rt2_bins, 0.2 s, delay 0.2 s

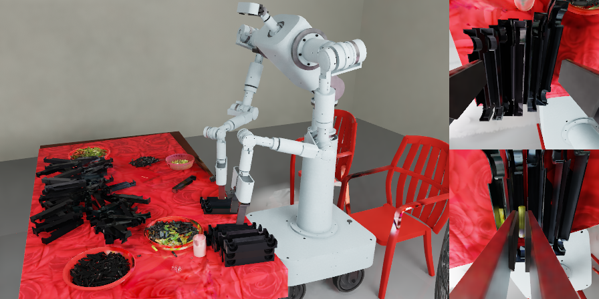R 312 -14 75, -1 0 -100, -38 -92 0, 6. L 374 327 160, 14 -2 -99, -14 -99 0, 88. Camera 927 1671 964, -33 -88 -34, -94 35 0

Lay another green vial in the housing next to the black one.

0 128 128 128 128 128 128 248 128 128 128 128 128 128 2
